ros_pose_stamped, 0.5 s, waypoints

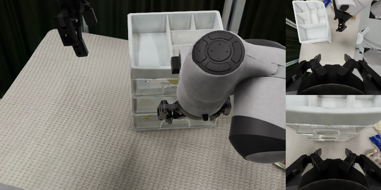R 407 20 116, 38 9 -92, 31 -95 3, 85. L 400 236 305, 4 -21 -98, -99 -14 -1, 85. Camera -130 0 769, 65 16 -74, 23 -97 0
right_pose: {position: {x: 0.4066, y: 0.0201, z: 0.1162}, orientation: {x: -0.968, y: -0.156, z: -0.198, w: 0.015}}
right_gripper: {position: 0.0849}
left_pose: {position: {x: 0.4002, y: 0.2358, z: 0.3051}, orientation: {x: 0.750, y: -0.653, z: 0.084, w: 0.064}}
left_gripper: {position: 0.0849}

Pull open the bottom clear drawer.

right_pose: {position: {x: 0.4084, y: 0.0363, z: 0.0644}, orientation: {x: -0.955, y: -0.144, z: -0.256, w: 0.036}}
right_gripper: {position: 0.0359}
left_pose: {position: {x: 0.4741, y: 0.2157, z: 0.2923}, orientation: {x: 0.756, y: -0.626, z: 0.150, w: 0.118}}
left_gripper: {position: 0.0380}
